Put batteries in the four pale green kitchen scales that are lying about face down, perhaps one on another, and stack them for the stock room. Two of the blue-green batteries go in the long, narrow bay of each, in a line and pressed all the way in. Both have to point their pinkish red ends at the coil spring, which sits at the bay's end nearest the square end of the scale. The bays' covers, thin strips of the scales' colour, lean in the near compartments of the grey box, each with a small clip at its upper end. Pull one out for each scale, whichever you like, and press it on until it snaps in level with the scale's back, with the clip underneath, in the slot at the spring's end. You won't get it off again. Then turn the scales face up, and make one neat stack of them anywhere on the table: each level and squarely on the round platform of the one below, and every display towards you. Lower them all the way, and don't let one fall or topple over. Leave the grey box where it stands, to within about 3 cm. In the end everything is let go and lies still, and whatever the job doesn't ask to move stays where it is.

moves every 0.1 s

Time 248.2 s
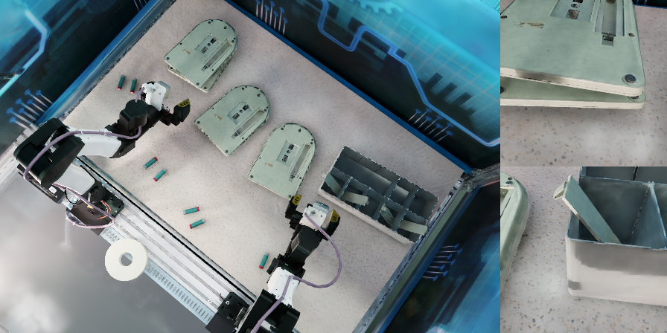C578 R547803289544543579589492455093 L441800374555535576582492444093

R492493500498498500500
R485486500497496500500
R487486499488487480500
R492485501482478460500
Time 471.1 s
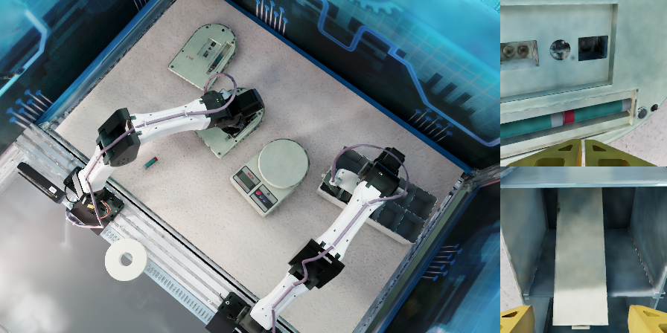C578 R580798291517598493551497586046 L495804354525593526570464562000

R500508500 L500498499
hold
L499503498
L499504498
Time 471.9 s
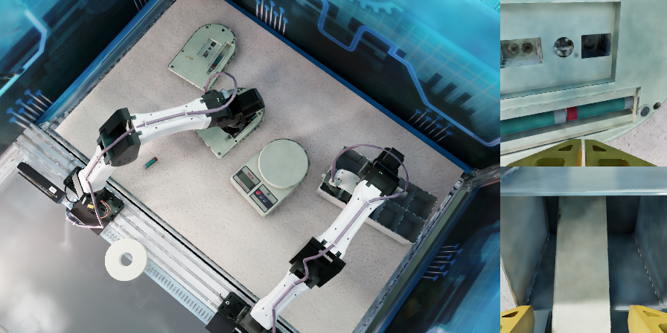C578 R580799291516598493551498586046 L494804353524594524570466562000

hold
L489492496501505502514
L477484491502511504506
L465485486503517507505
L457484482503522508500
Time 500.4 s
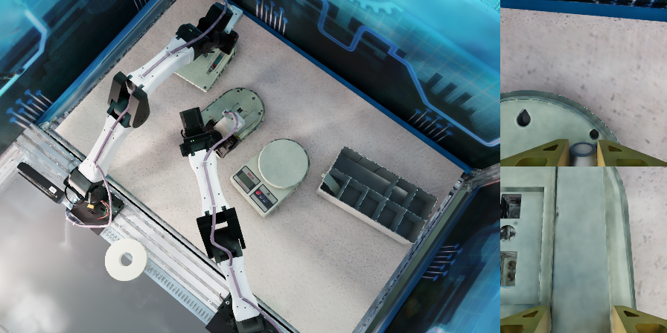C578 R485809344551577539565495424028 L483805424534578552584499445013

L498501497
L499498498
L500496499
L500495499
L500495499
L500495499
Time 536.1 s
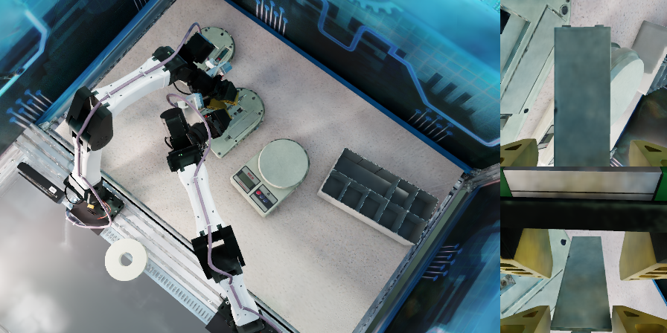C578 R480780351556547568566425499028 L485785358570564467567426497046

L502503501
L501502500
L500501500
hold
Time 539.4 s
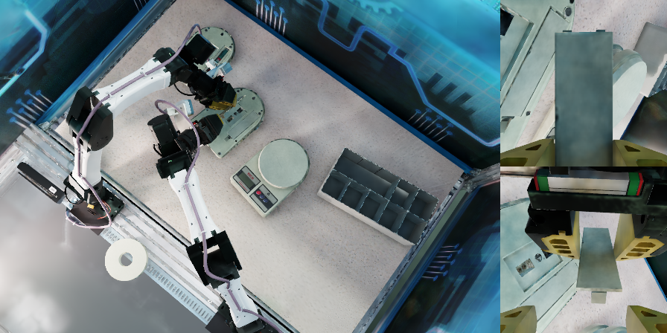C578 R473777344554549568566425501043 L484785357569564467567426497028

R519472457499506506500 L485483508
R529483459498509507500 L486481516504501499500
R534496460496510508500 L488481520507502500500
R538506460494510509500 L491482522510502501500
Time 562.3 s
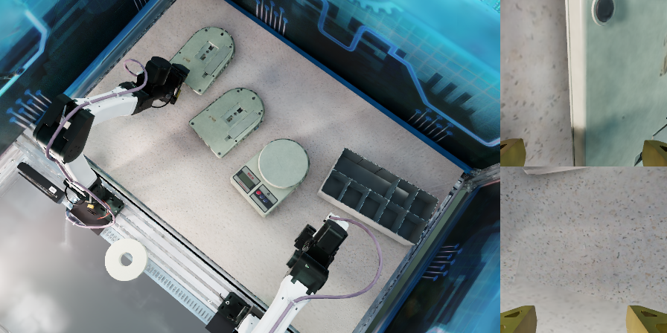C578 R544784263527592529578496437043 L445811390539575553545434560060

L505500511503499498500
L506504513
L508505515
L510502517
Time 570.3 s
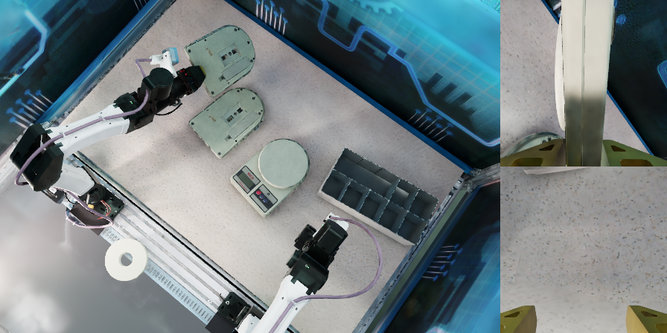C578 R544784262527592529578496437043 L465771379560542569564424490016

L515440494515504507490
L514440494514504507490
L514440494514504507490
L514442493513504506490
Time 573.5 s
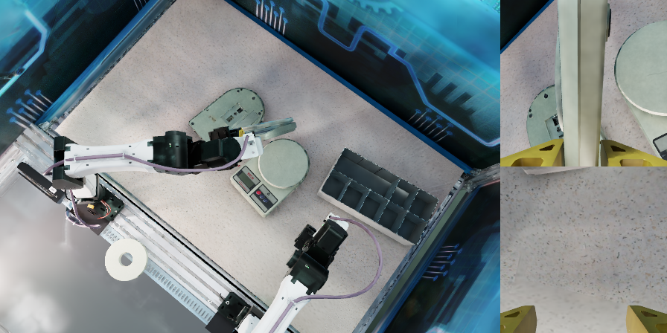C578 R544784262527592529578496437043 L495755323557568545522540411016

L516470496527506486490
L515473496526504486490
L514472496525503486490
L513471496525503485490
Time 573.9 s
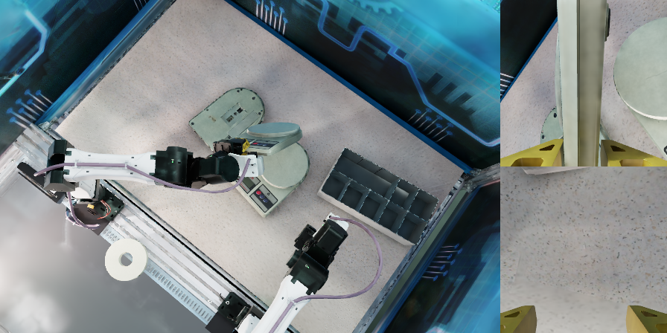C578 R544784262527592529578496437043 L497760318563560549510556418016

L512469497525502485490
L511469497524501485490
L510468497524501485490
L509470496523500485490
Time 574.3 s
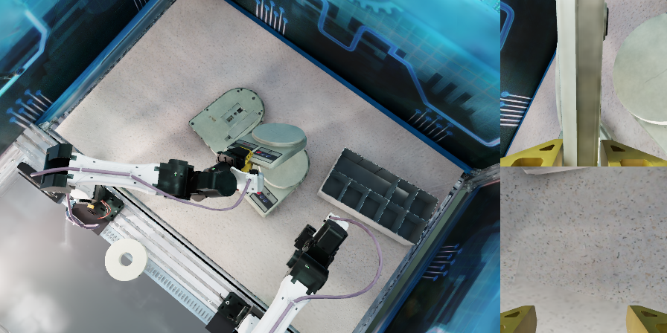C578 R544784262527592529578496437043 L499765314567552552501570429016

L508471496523500485490
L508470497522499485490
L507469498520498484490
L507469498520497484490
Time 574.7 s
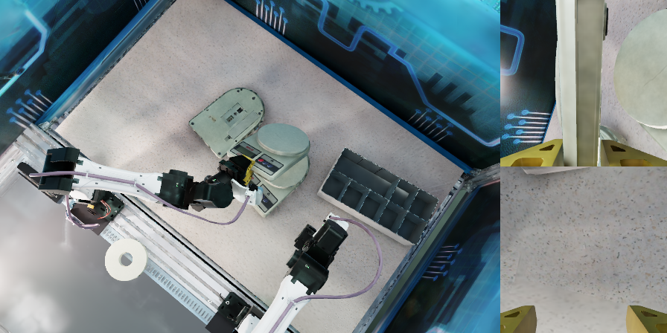C578 R544784262527592529578496437043 L500768311572543555495582442016

L506473497520496485490
L506480494521497489490
L506489491522497492490
L507498490522497497490
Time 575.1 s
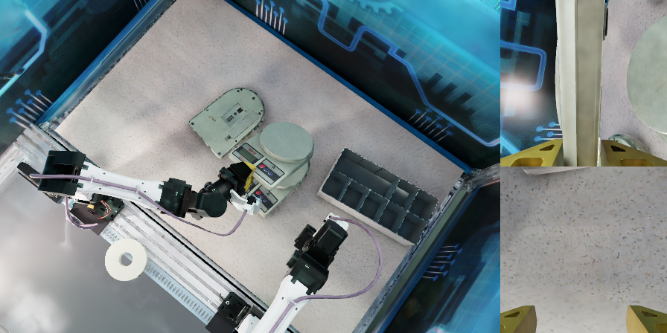C578 R544784262527592529578496437043 L501769307576532557493591459016

L506505491520497500490
L504506493518496501490
L502498498513495498490
L502494500511494496490
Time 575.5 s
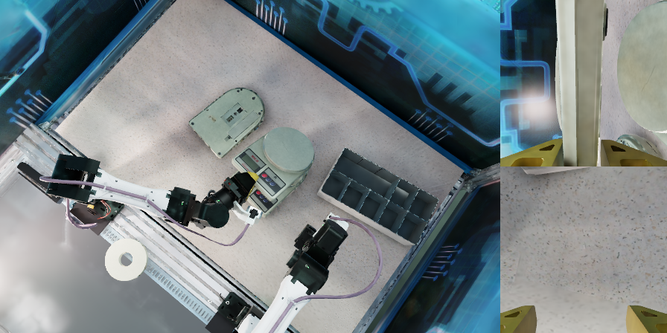C578 R544784262527592529578496437043 L502775303576530558483595473016

L501493500509494496490
L501496499508494496490
L500499498508494497490
L501501498507494497490
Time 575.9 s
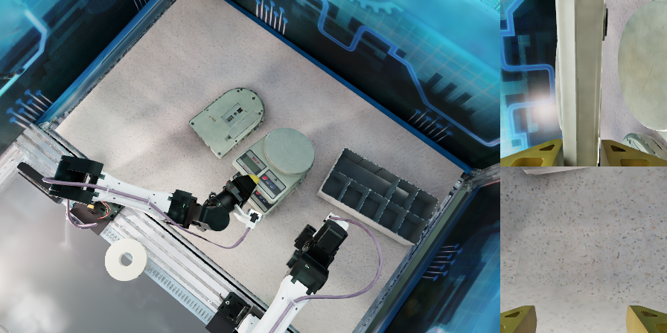C578 R544784262527592529578496437043 L502776302575529559479596479016

L500501499507494497490
L500500500507494497490
L500497501506493496490
L500495502505493495490
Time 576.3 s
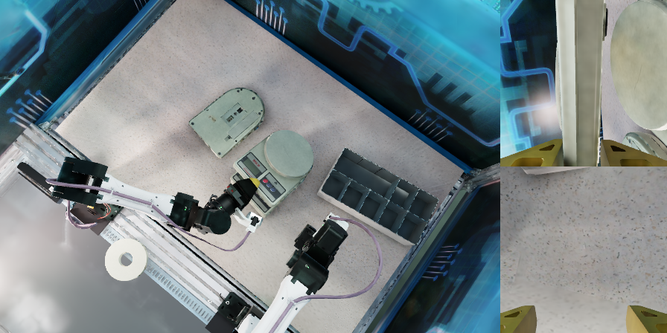C578 R544784262527592529578496437043 L502778301575530559474595484016

L499493503504493494490
L500492503503493493490
L500491503503493493490
L500491503502493492490
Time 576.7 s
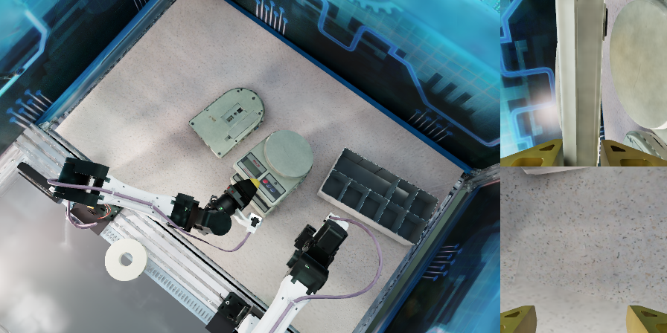C578 R544784262527592529578496437043 L502779301574529560474595485016

L499491503502493493490
L499491504501494493490
L499491504501495495490
L500493504500497496490
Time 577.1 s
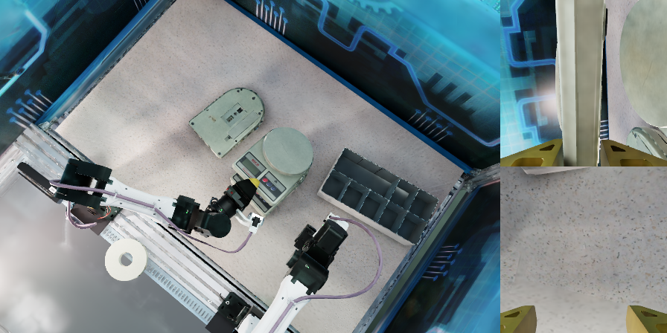C578 R544784262527592529578496437043 L502777301573525564480597485016

L500497502
hold
hold
hold
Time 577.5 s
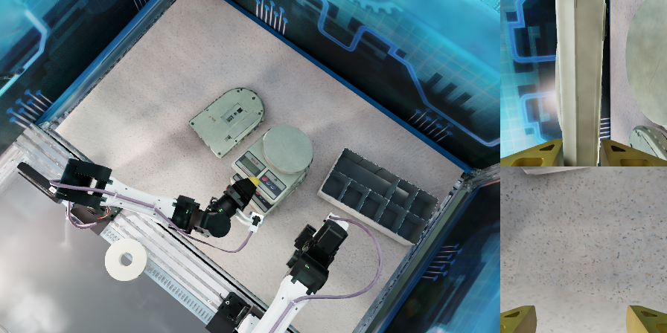C578 R544784262527592529578496437043 L502776302573523565482597485016

hold
hold
hold
hold
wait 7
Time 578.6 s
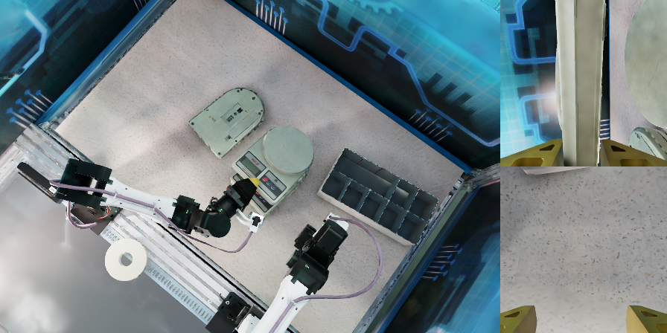C578 R544784262527592529578496437043 L502776301573523564482597485016

hold
hold
hold
hold
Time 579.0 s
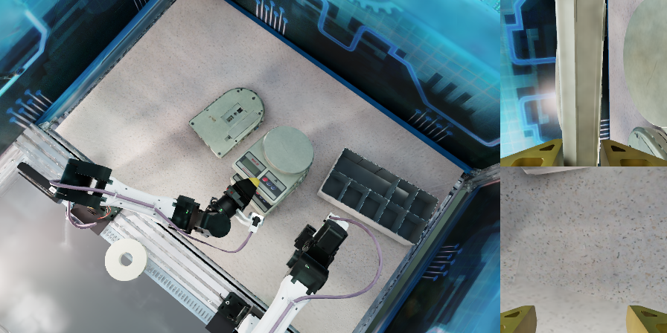C578 R544784262527592529578496437043 L502777301573524564481597485016

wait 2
L499502499500501500490
L499505499499503499490
L498508498499505499490
L497509498499506498490
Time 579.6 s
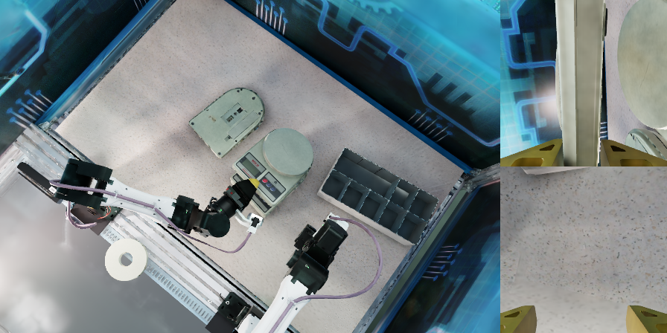C578 R544784262527592529578496437043 L502779301574526562479597486016

L498504498499504497490
L500496499498503496490
L502491499498501494490
L501491500498500494490
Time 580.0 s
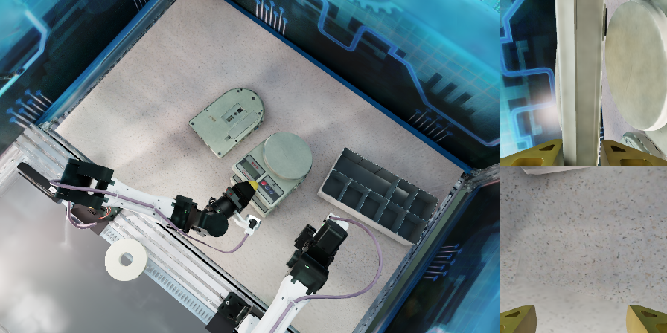C578 R544784262527592529578496437043 L501782300576527560476596486016

L501490501499500494490
L500491501499500495490
L500492501499500495490
L499494501499500497490
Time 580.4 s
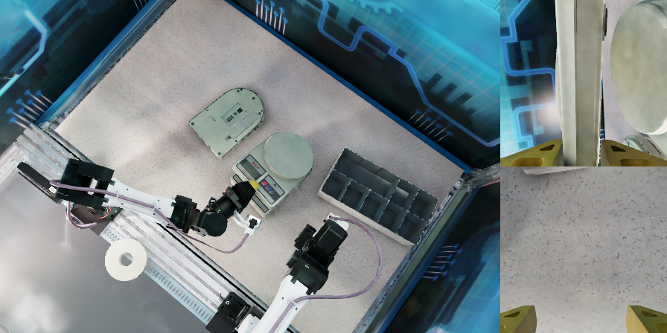C578 R544784262527592529578496437043 L502780300577525559480597486016

L499495501
L499495501
L499496501
L499496501
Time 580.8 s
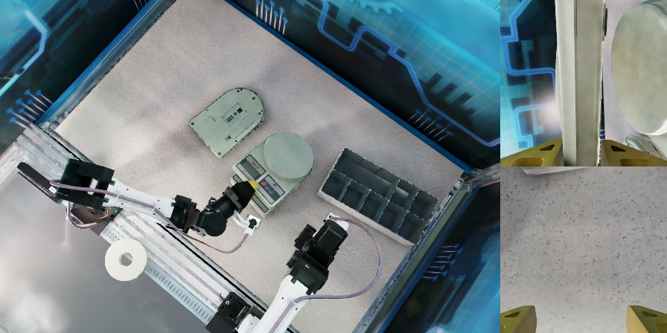C578 R544784262527592529578496437043 L502780300577525559480597485016

L499496501
L500495501
L500496501
L500496501
L500497500
hold
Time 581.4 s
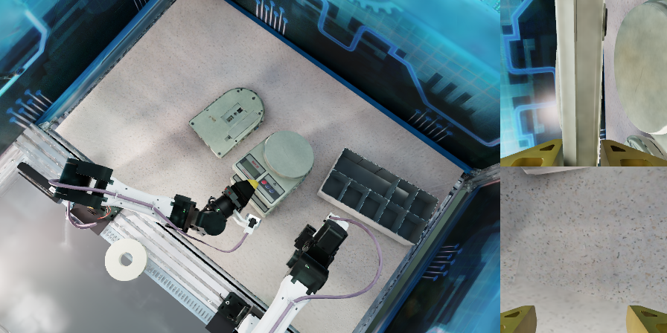C578 R544784262527592529578496437043 L502779300577524559481597485016

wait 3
L499505499
L499509499
L498514499
L498517499
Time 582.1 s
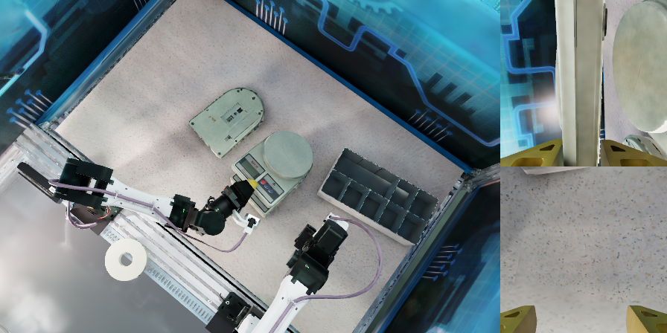C578 R544784262527592529578496437043 L501780300577524559481597485016

L499515498
L501513498
L502511498501499501521
L502512498501499502521
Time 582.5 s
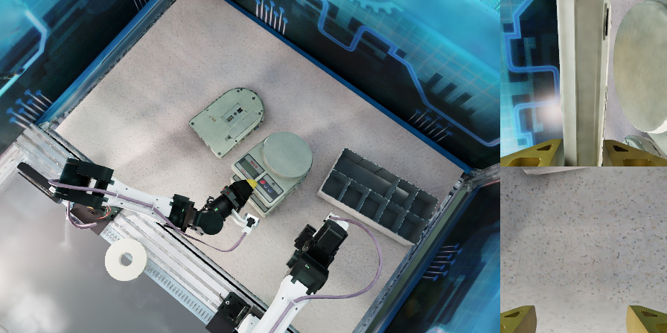C578 R544784262527592529578496437043 L501780300578522559484597484027

L501514498501499503517
L500517498502500505500
L500518498502500506500
L500518499502500506500
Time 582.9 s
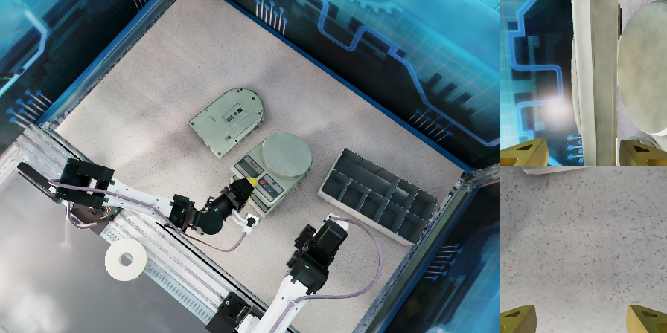C578 R544784262527592529578496437043 L501780301577521560485598484036

L500517499502500505500
L500512500501500504500
L499506500
L499502500
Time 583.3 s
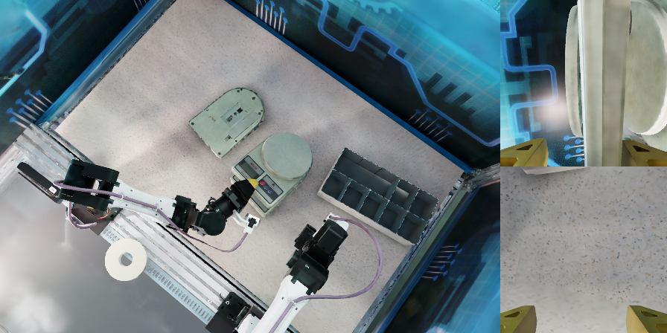C578 R544784262527592529578496437043 L501783301577523560483597485036

L498511499498500505500
L497520498496500508500
L497527497494500510507
L498530496492501510507
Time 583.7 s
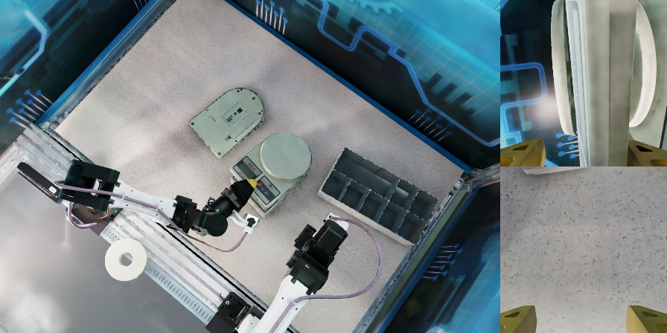C578 R544784262527592529578496437043 L500788301574529561476596483040

L500527495492501509505
L501524494492502508500
L497518491493502506500
L493514488493502504500
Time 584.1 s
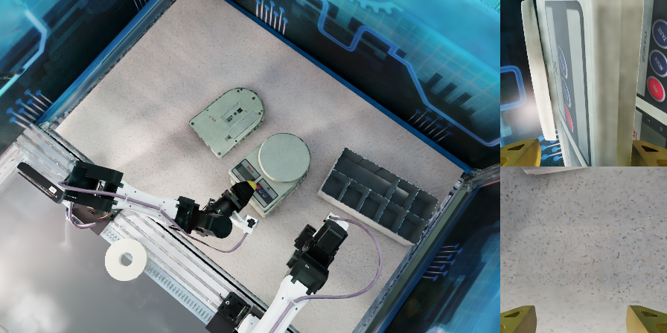C578 R544784262527592529578496437043 L499794300572537559469593479043

L488509485495501503500
L484507482496501502500
L482485484493501506500
L481463489490500510500
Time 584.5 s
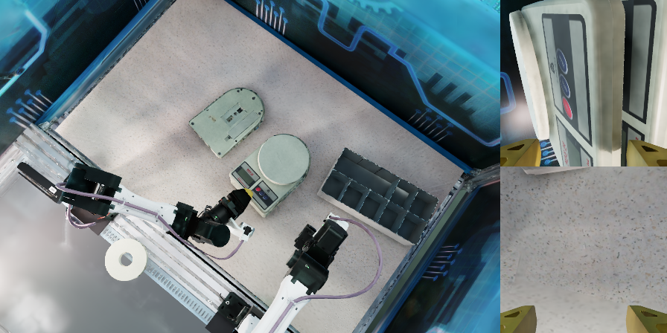C578 R544784262527592529578496437043 L495796295571543557464590477043

L486460496491499508500
L491468496492500504500
L488496499495500506500
L487514500498501510500
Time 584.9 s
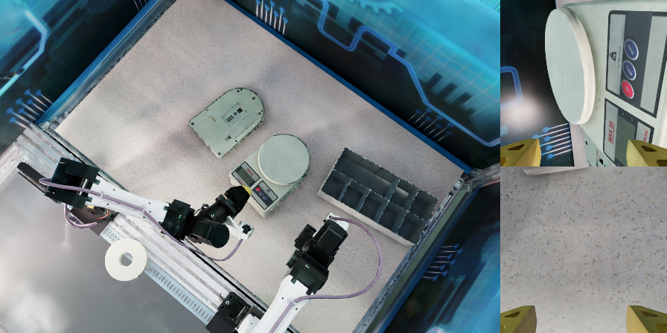C578 R544784262527592529578496437043 L495784294570545555465589471043

L490512500498501508500
L493509499497501506500
L495505499498501504500
L497502499
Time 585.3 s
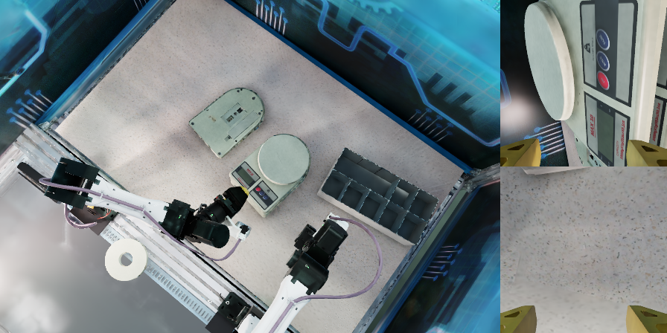C578 R544784262527592529578496437043 L493787294567550554459586470043

L499498499
L500497500
L501496500
L501495500
L501495500
L501495500
L501495500
L501495500
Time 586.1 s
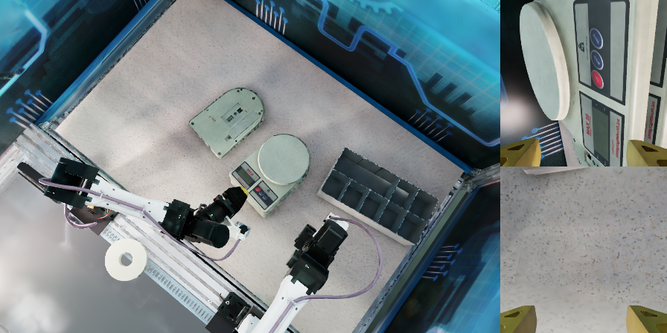C578 R544784262527592529578496437043 L492787294567551554459586470043

L501496500
L501497500
L501498500
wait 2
L494485511495496498500
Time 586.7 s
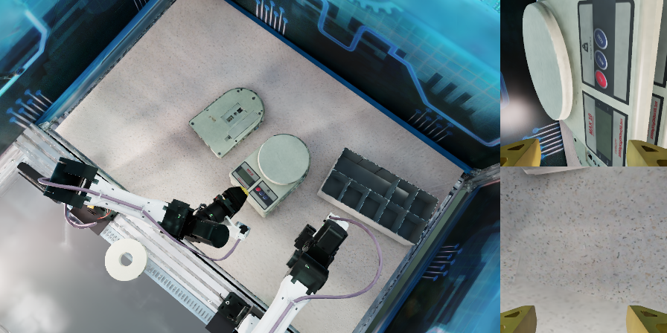C578 R544784262527592529578496437043 L492787294567551554459586470043

L488471521491493497500
L481469531486489495505
L477477538483487495505
L478496530485490499500
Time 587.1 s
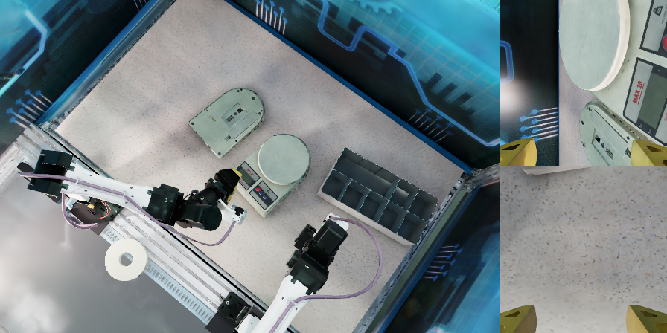C578 R544784262527592529578496437043 L488773303567550555473585455048

L485512515475482491500
L490521503464474480500
L494521498455466470500
L495518498450460464500
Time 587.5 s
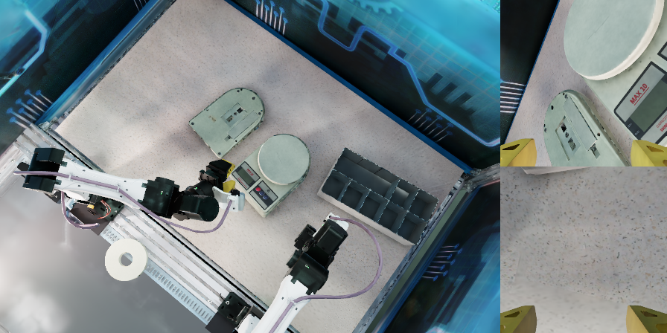C578 R544784262527592529578496437043 L487773305566553554505568427048

L496517499447457461500
L496517500446456459500
L496516500446455458500
L496515500445455458500
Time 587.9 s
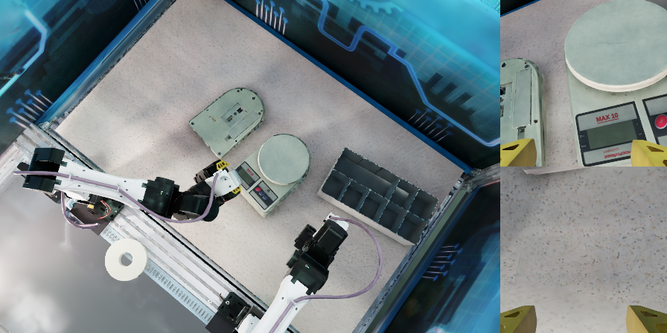C578 R544784262527592529578496437043 L487773305566552555557512419048

L496515500445454458500
L496515501445454458500
L488514514455462469500
L480513527465470480500
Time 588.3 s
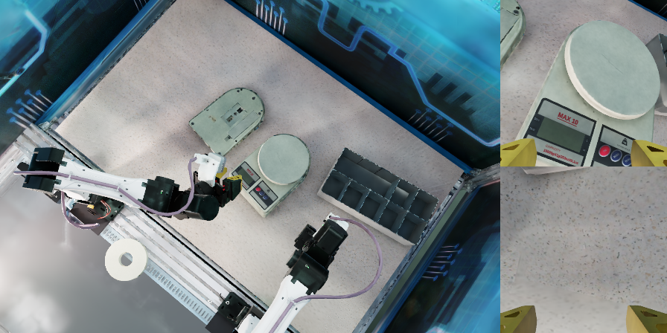C578 R544784262527592529578496437043 L487772307565552555576452457048

L479513527477481491500
L474517529482485496505
L472523528483488500505
L475528523486491503500
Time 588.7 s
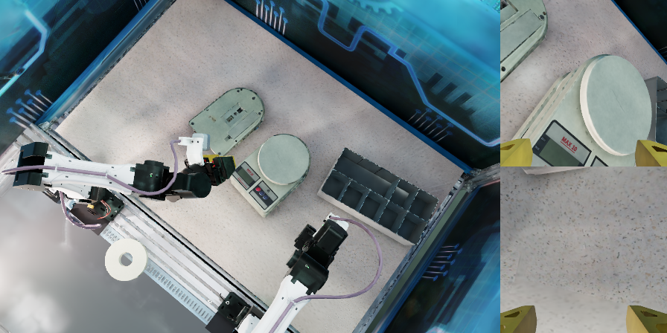C578 R544784262527592529578496437043 L481769317562555556574435482052

L474529526486490503500
L473530526484490502500
L477530519487492504500
L477537520486491503505
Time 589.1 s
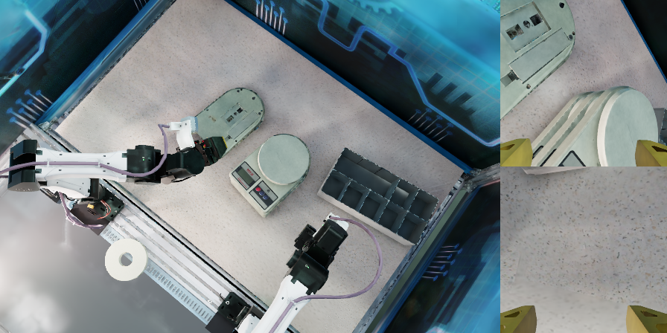C578 R544784262527592529578496437043 L476771327558559556572430499053

L479546516484491501505
L482545511486493502500
L484544514486491499500
L489542513485490495500
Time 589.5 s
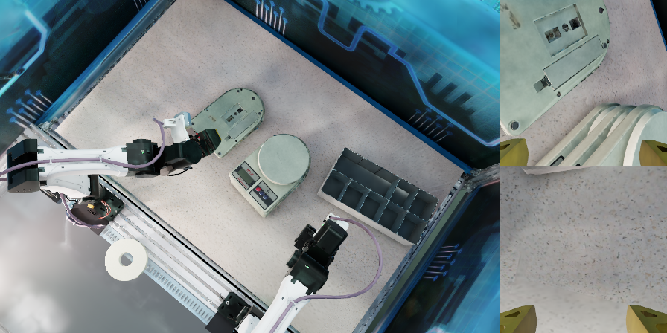C578 R544784262527592529578496437043 L471780332553565554570431515057

L490538509487492496500
L490539510487491496500
L494537507488492495500
L492540509488491496500
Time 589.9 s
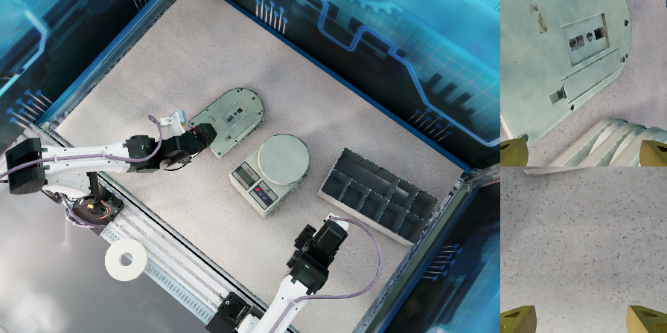C578 R544784262527592529578496437043 L468787337552568552563428530057

L493536506490494499500
L494534503491495500500
L495535502491496500500
L492537503492496502500
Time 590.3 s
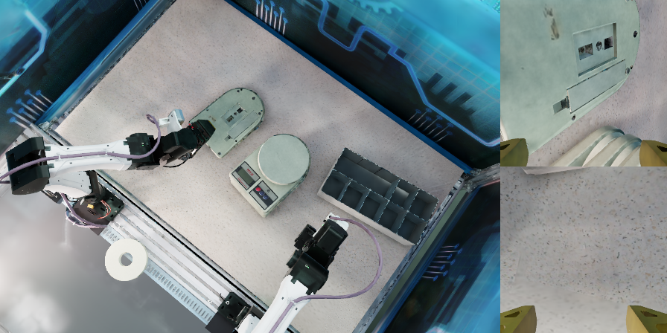C578 R544784262527592529578496437043 L467790339552568551557427539057

L491537503492496503500
L492535501493497503500
L492533500493497502500
L492534500493497503500
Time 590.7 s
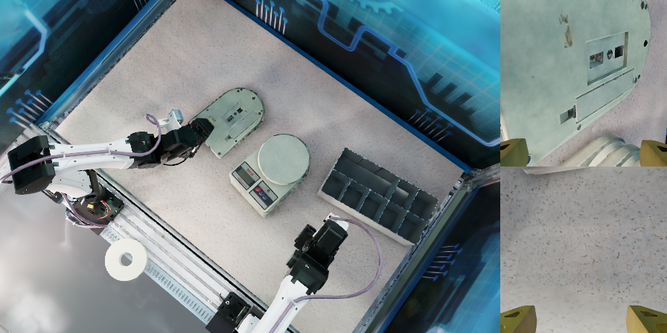C578 R544784262527592529578496437043 L466794341552569550553428544057

L491534501493497503500
L492532500494498504500
L491529499495499504500
L492527497496500505500
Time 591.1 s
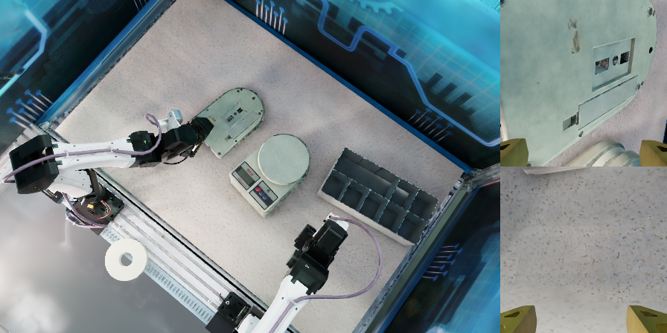C578 R544784262527592529578496437043 L466795342552569550551428547057

L492526497497501505500
L492526497497501506500
L492526497497501506500
L492523497497501505500
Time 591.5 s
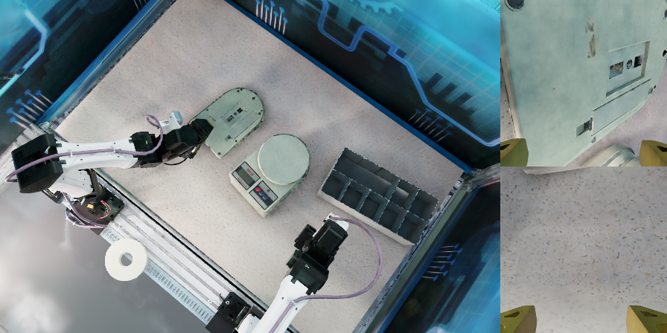C578 R544784262527592529578496437043 L465800341550572549553430549057

L495513498498501503500
L499504499
hold
hold
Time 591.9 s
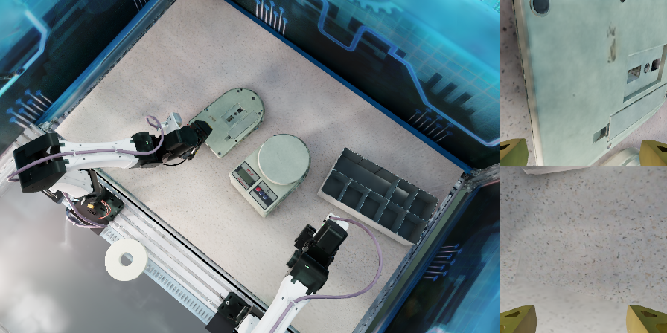C578 R544784262527592529578496437043 L464802341549573547554432550057

hold
hold
L500508501
L500517503
L499525503
